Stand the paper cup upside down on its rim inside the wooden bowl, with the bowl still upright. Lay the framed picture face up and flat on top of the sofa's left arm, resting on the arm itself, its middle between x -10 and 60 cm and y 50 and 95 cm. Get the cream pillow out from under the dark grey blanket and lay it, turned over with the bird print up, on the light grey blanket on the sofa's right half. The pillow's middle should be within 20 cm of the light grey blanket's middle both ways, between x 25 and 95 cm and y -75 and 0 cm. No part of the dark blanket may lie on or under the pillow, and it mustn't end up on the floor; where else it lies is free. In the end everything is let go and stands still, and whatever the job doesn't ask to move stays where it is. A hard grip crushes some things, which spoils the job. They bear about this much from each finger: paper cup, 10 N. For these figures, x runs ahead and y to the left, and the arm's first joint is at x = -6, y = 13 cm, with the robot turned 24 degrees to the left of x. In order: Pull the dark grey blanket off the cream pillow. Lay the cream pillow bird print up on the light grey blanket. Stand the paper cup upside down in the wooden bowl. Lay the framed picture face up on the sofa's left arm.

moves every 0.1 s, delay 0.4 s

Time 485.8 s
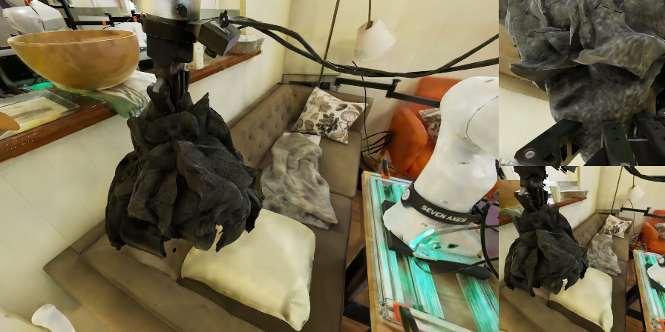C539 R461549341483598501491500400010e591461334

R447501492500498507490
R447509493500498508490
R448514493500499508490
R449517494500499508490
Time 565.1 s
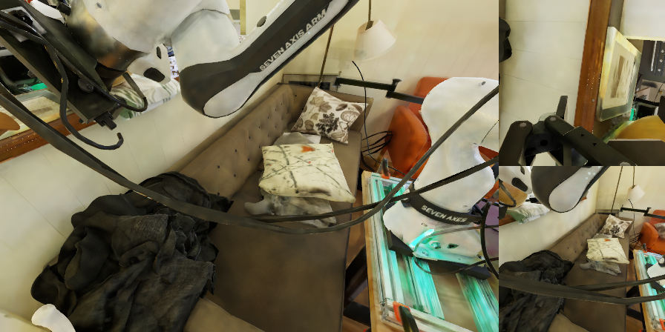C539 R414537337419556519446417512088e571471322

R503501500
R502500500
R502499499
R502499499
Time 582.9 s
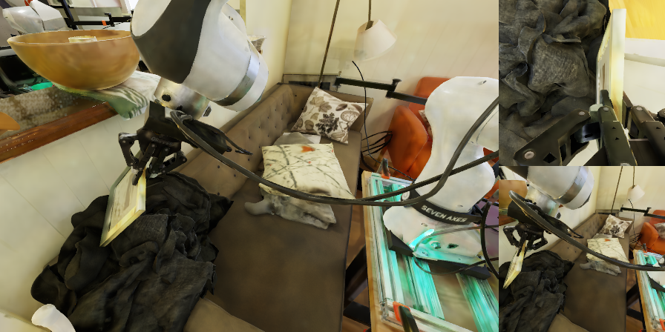C539 R445575323447578468431438463012e576467326

R543504467490480511490
R542504467490483511490
R542506466489483511490
R538505467490485510490
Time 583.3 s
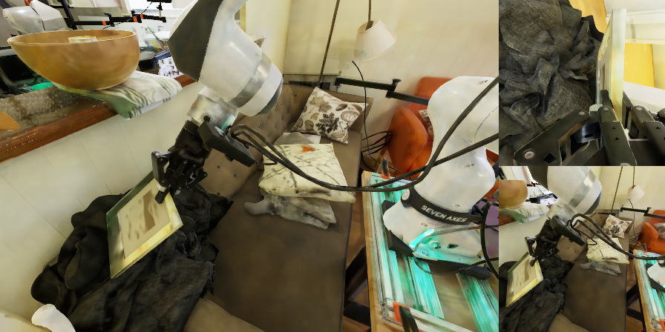C539 R457583317450568447449427454012e578466330

R540510469490487510490
R540514468489488509490
R539515468489488509490
R540519467489490508490
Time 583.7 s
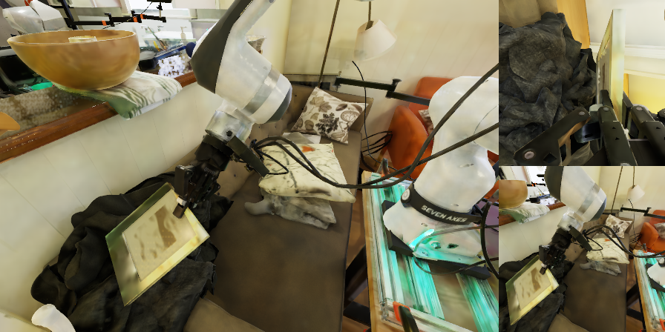C539 R466587312455560434463420453012e578466332

R539520468489492508490
R540521466488493507490
R532514471490494506490
R532514471490494507490
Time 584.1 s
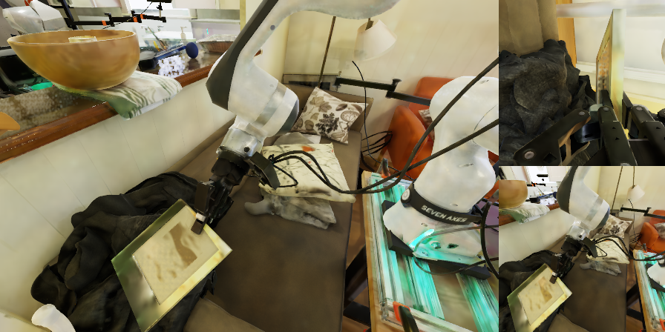C539 R476594306459553425473415455012e575468332

R532513470490495507490e487510506
R536516468489495507490e484512506
R531511472490496506490
R532512472490496507490
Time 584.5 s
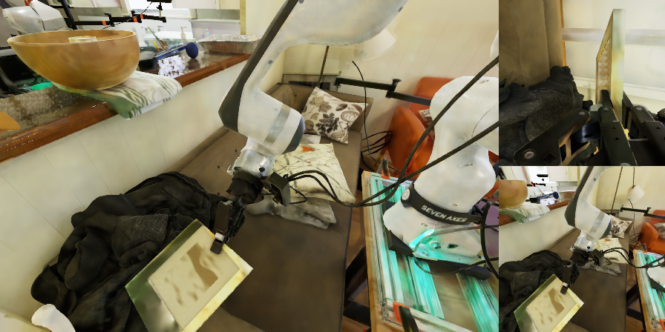C539 R485602301463546419478411460012e570471332

R532513471489496507490
R534514469489496507490
R530511473490496506490
R527510475491497506490
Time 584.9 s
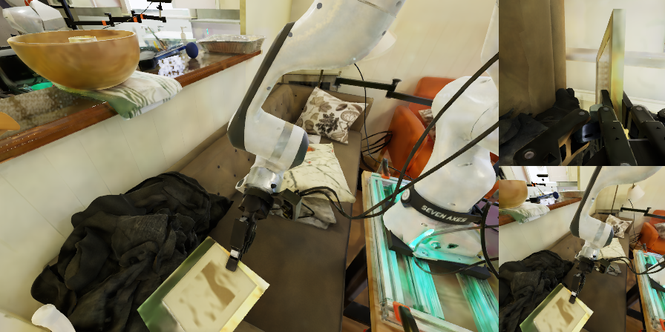C539 R493610295465540415482408464012e564475333

R523506477491498506490
R519502479492498506490
R517500480492499506490
R514498482493499506490
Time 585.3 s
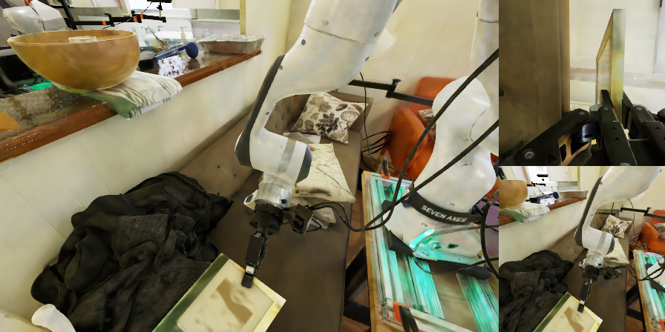C539 R501617290469533411486406470012e558481334

R511496483493500506490
R509495484494500505490
R507494485494500505490
R507493485494500505490
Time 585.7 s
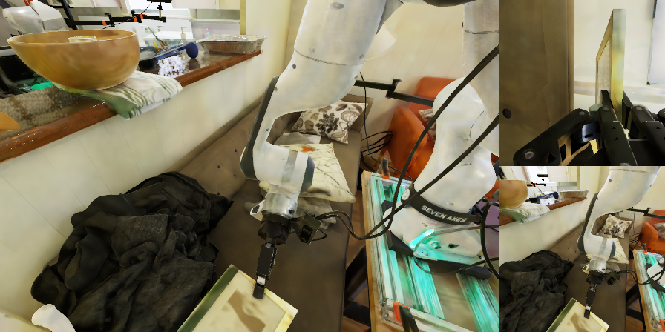C539 R507622287471529409488404473012e554486334

R507493485494500505490
R505492486494500505490
R504491488495500504490
R502489489495501504490
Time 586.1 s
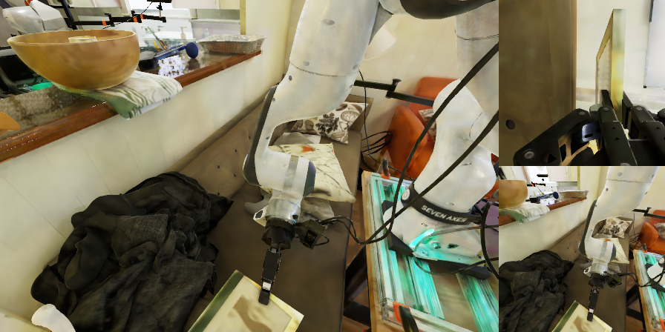C539 R510624285471527408490404475012e551489334

R501488490496501504490
R501486489496501504490
R502486489496501504490
R502488491496501503490
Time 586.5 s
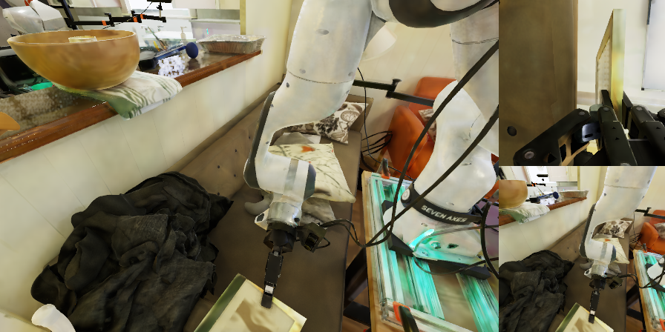C539 R511626284472526407490403476012e550491334

R504491495498501502490
R504494498
R503496500
R502497501
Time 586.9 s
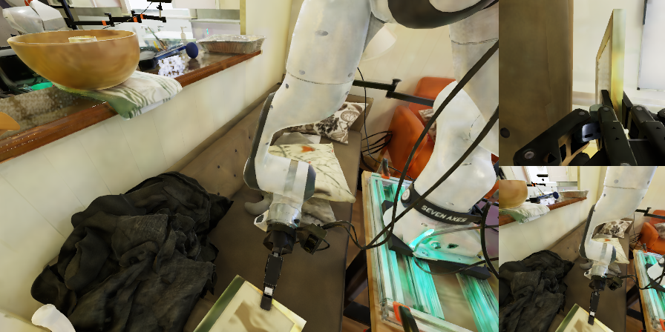C539 R510624282471523407492403479012e550491334

R501496501
R500497500
R500497500
hold
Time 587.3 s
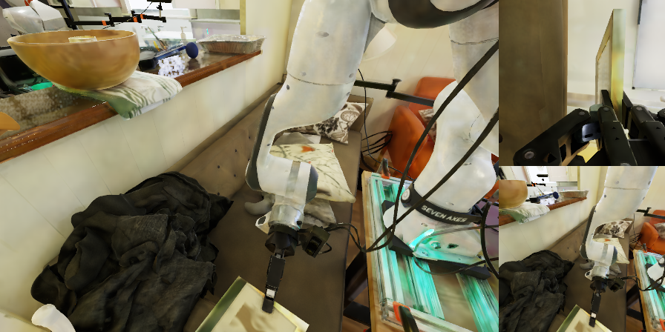C539 R511623281470521407493402480012e550491334

hold
hold
R500502500
R500503500
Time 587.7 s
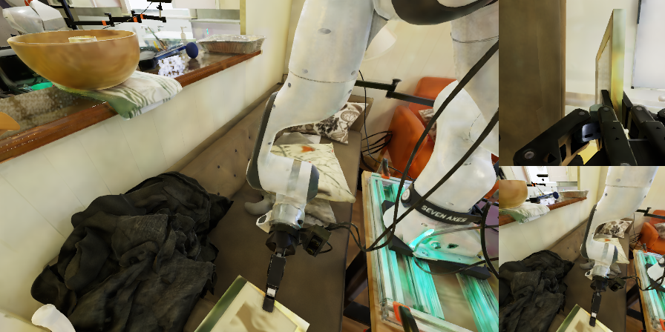C539 R511622281470521407494402480012e550490334

R500503500
R500503500
R500503500
R505515495497498500490
R510527491495497501490
R514536488493496502490
R512540488491497503490
R507539490490497503490
R503535493491498504490
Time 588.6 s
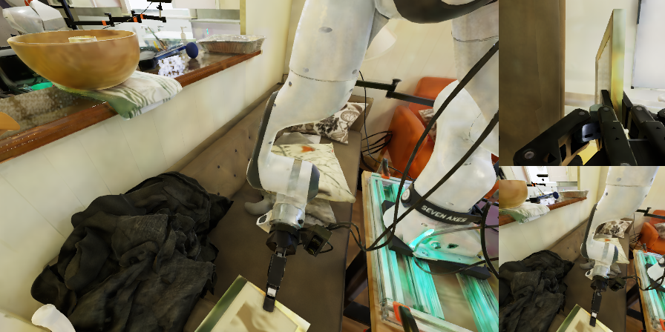C539 R512622281470521407494402480012e550491334

R500528495492498504490
R499522496493498504490
R498517497494498503490
R499514498494498503490
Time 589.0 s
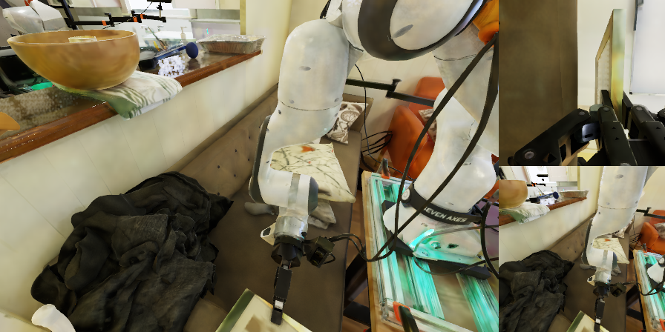C539 R516631278472516405494401485012e544500335

R500513498494498503490
R501513498494498503490
R502513498494498503490
R502512498494498503490
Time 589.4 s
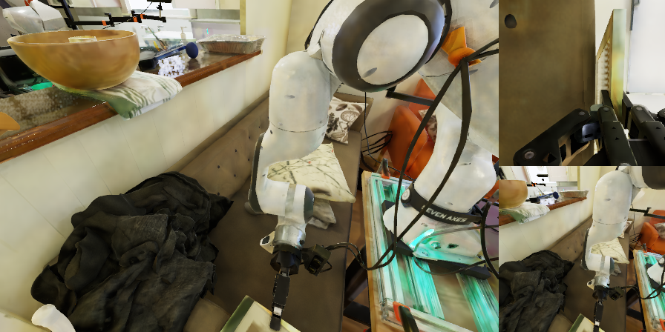C539 R516637277472512405496401489012e540509336

R503509499495498502490
R503506499496498502490
R504504500496498502490
R504503500497497502490
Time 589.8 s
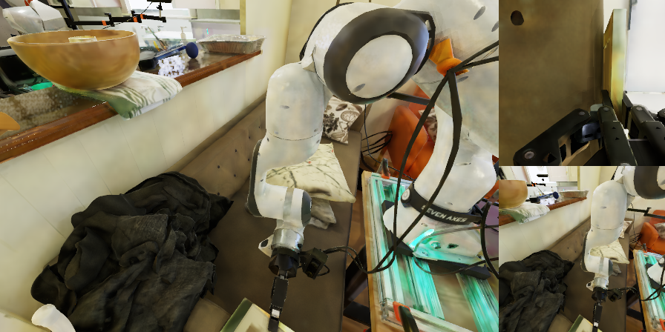C539 R515640276472510405496400491012e539513336

R504503500497497502490
R503503500497498502490
R502503500
R502503500
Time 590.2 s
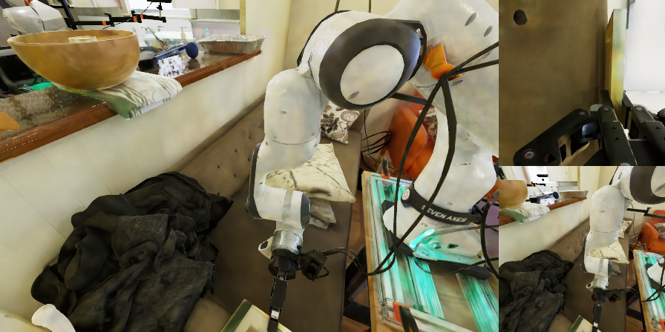C539 R515641276472508404497400492012e538516337

R501502500
R501502500
R501502500
R501502500
